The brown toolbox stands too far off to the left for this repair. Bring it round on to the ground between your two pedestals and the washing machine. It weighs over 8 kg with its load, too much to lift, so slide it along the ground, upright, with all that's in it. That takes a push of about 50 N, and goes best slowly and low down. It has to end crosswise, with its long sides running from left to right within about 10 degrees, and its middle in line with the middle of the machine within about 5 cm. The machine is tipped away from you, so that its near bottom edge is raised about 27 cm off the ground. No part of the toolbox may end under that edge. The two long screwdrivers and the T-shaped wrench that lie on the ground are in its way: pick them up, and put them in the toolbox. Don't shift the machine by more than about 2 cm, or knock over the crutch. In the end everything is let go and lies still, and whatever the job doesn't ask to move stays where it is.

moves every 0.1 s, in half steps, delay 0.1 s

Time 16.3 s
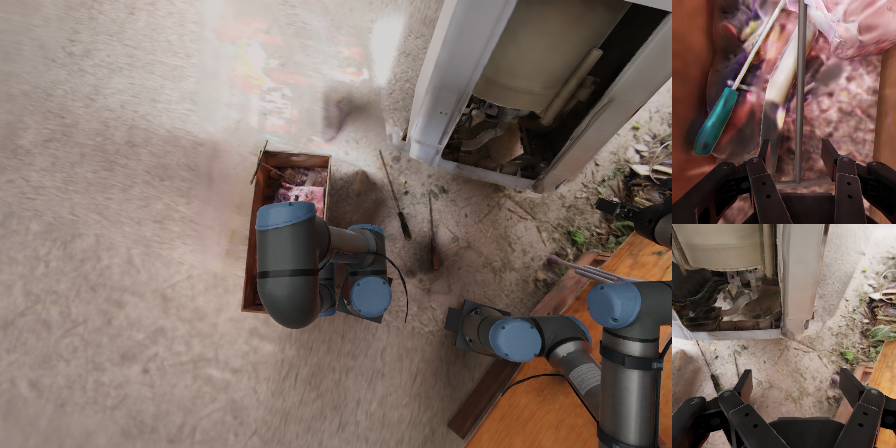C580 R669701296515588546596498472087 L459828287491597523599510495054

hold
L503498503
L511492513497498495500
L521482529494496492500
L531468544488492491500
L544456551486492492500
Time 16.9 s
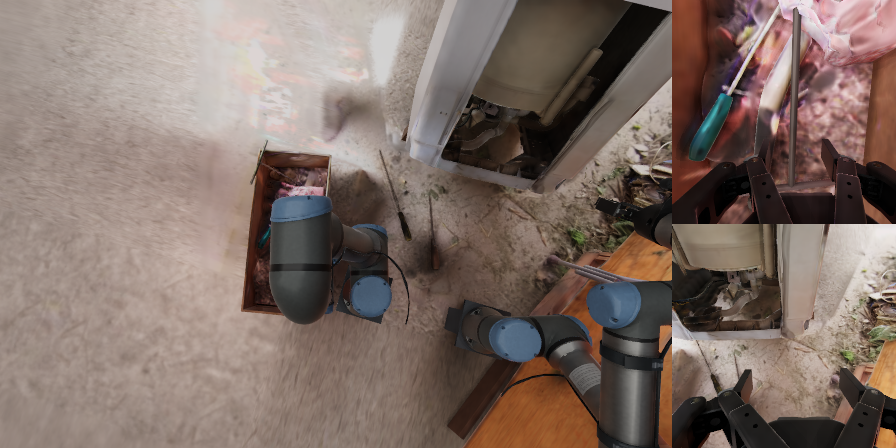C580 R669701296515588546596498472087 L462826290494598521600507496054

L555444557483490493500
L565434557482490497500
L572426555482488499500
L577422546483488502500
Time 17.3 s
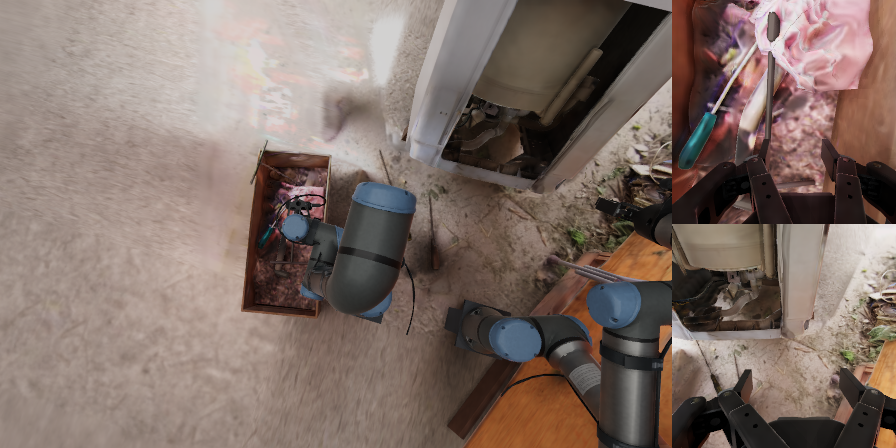C580 R669701296515588546596498472087 L472817300497599510600502502054

L577424536484488504500
L570432525488490507500
L557444518490494506500
L537464510495496505500
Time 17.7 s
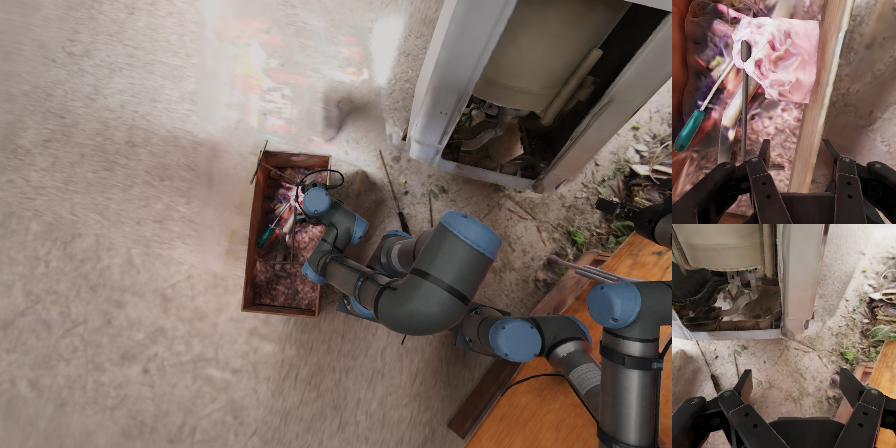C580 R669701296515588546596498472087 L484805306495600501600505508054

L515482504
L502496501
hold
hold
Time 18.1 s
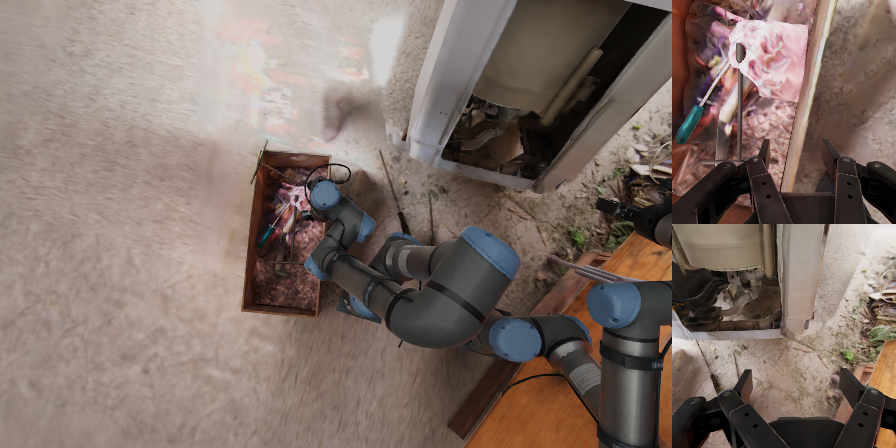C580 R669701296515588546596498472087 L489800307493600498599507510054

hold
L505502504
L523512515499498498500
L548528528497496495500
L574542539494494492500
L597554541492492492500
L614560539490490491500
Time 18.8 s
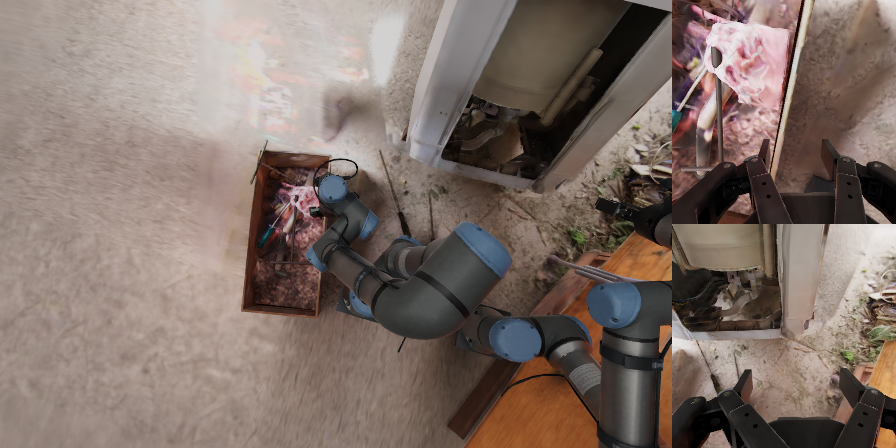C580 R669701296515588546596498472087 L498806312497600496599504512054

L624566530489490493500
L628568518489490495500
L621566504486492496500
L605558496488492499500
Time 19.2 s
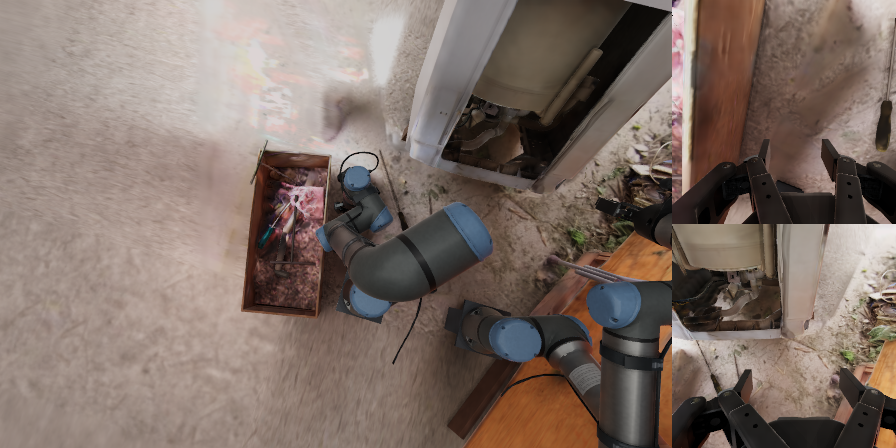C580 R669701296515588546596498472087 L520818316501599489598501518054

L581544491489494501500
L554530492493496502500
L524512496
L506504500
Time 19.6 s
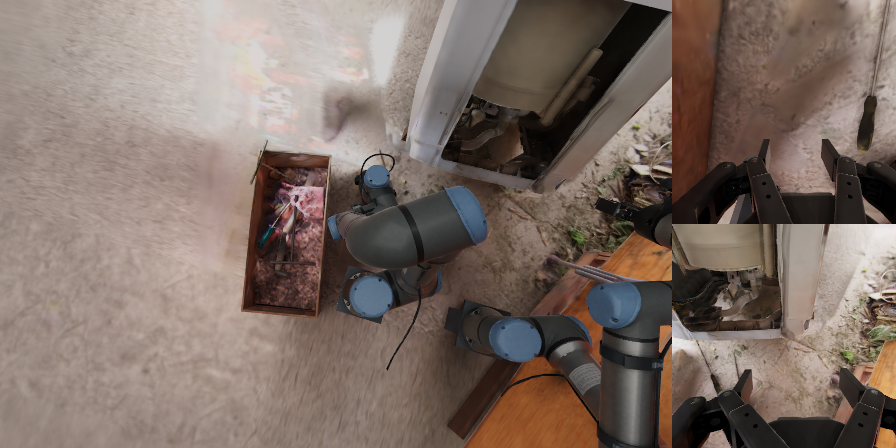C580 R669701296515588546596498472087 L534825315502598483598502521054

hold
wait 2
L514510508501498498500
L555536526499496496500
L612574539495492495500
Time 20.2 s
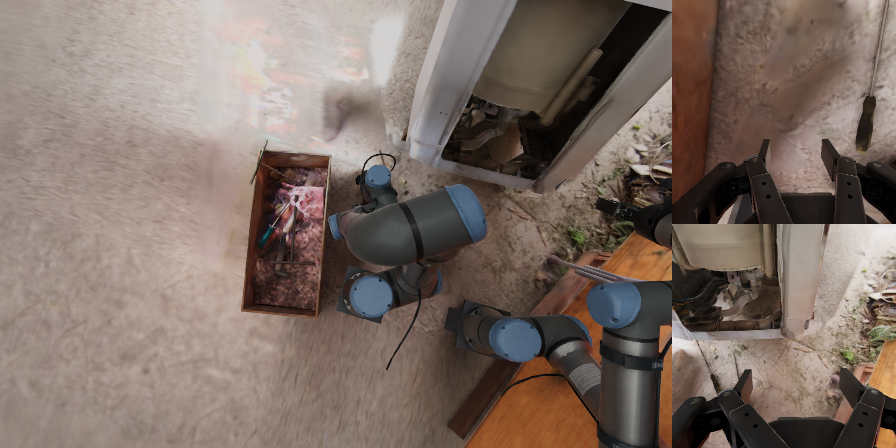C580 R669701296515588546596498472087 L536826316502598483598502522054

L660608536491490493500
L679626512489490495500
L667620490489490495500
L617588480490494497500
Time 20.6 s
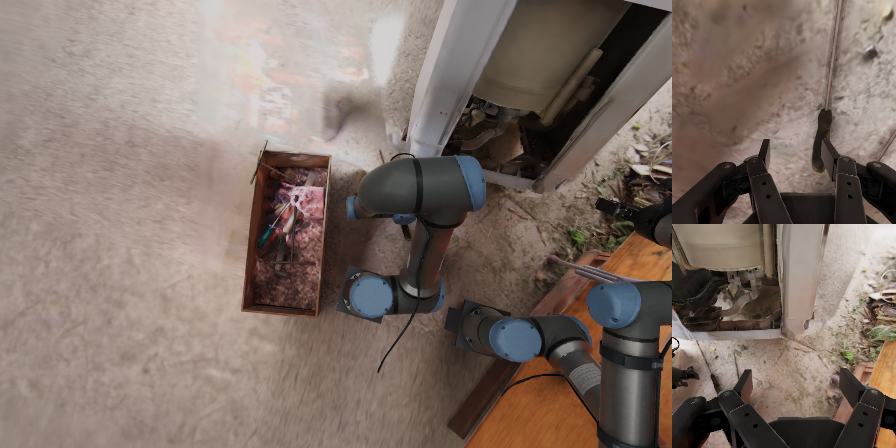C580 R669701296515588546596498472087 L563845321507597478596500528054

L556542486496496499500
L514510495
hold
hold
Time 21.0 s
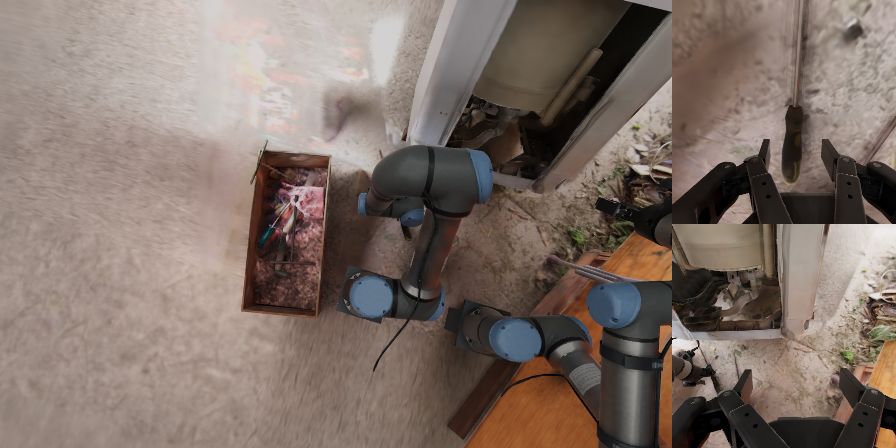C580 R669701296515588546596498472087 L574853319508597476595500530054

hold
L501510496500502500500
L502520494500504500500
L502530492
L502530494500504500500
L501520496
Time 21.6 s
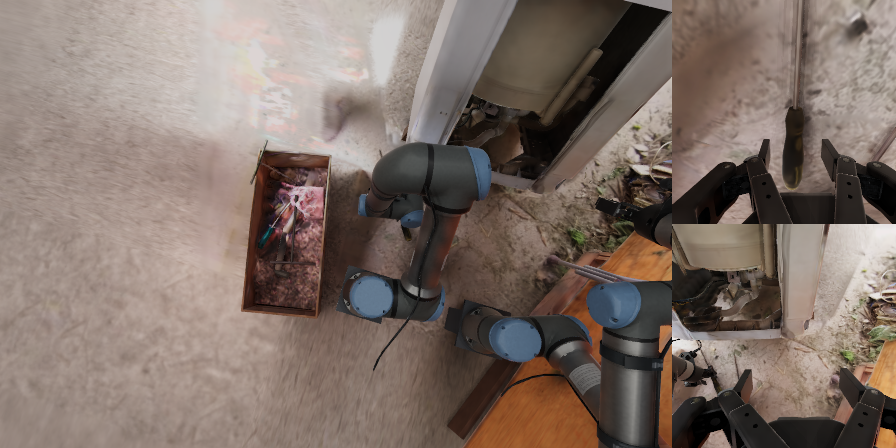C580 R669701296515588546596498472087 L574856318508597476596500528054

L501518498
L501520498
L501520498
L502518499
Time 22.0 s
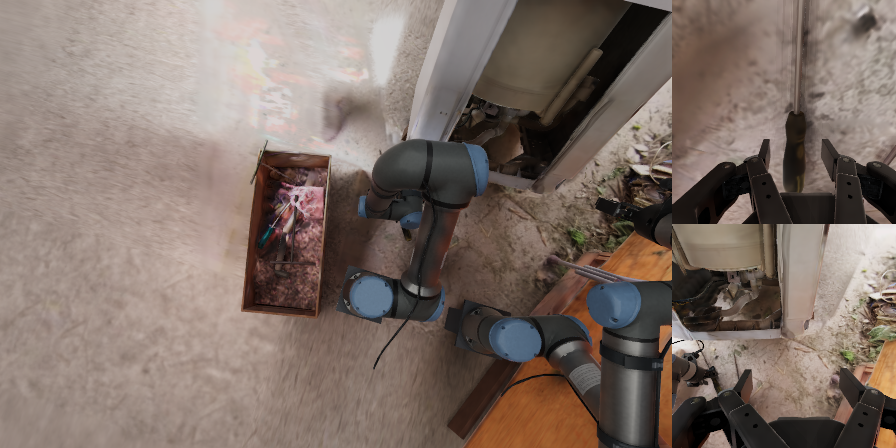C580 R669701296515588546596498472087 L574860317507597475596500527054

L502518501
L501520498
L500514500
L500508500500500500460
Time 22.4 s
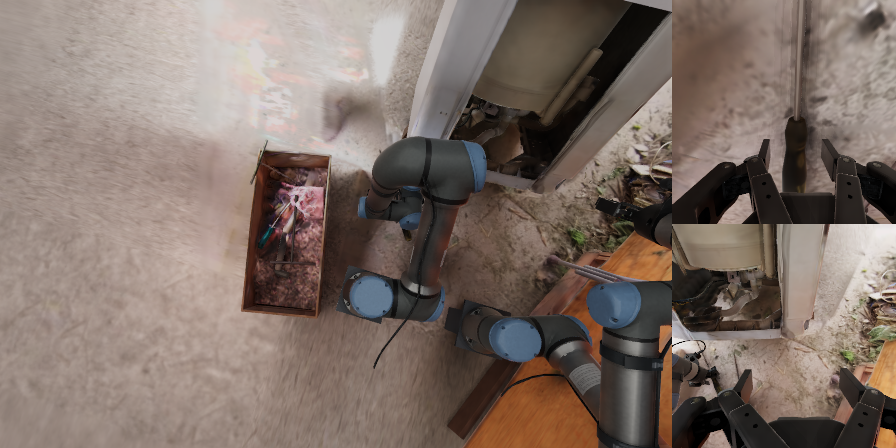C580 R669701296515588546596498472087 L574863317507597475596500527054

L500506500500500500460
L501506498498500499460
L500504500498500499463
L500502500500500500478
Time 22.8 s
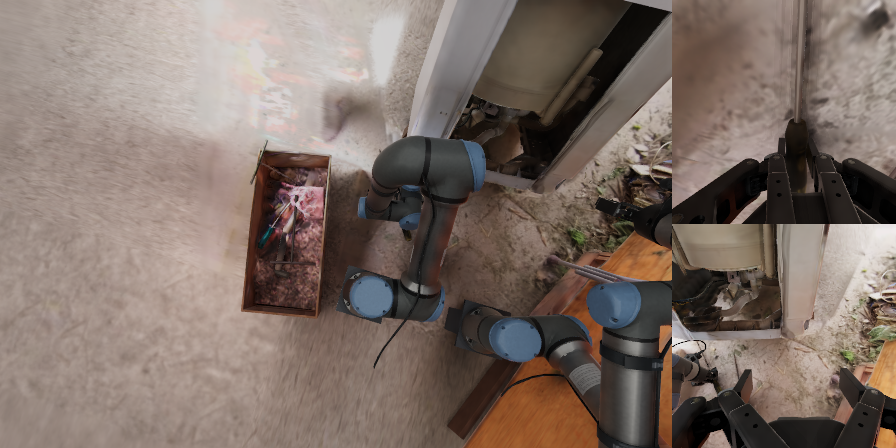C580 R669701296515588546596498472087 L574864317507597475596500527023

L499498498500500500477
L498490499500500500477
L499472498
L500466500
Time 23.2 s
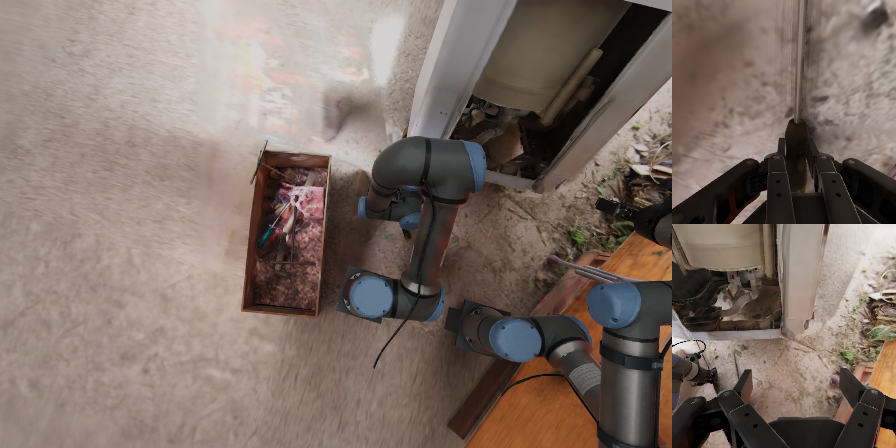C580 R669701296515588546596498472087 L574862317507597475596500527023

L500466500
L500478500
L500490500
hold
